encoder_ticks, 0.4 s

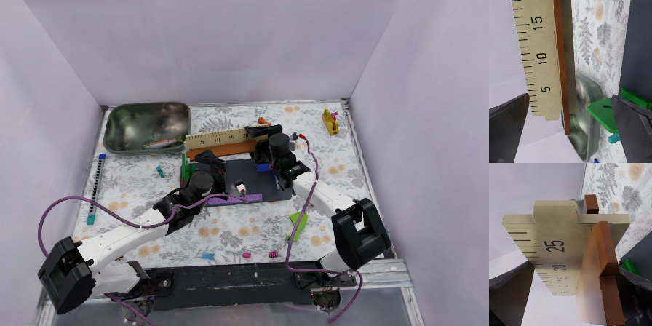R joints 25 92 56 13 6 98, 436 -76 202, 87 31 -38, -38 -5 -92, 80. L joints -50 78 50 2 -22 68, 331 59 208, 82 -39 -41, -45 0 -90, 93. Camera -81 -27 966, 48 -3 -88, -4 -100 1
2336,3093,2688,2196,2112,3158,80,1478,2939,2619,2070,1798,2827,93

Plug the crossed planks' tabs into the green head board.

2336,3093,2688,2196,2112,3158,39,1517,3024,2683,2153,1834,2847,94
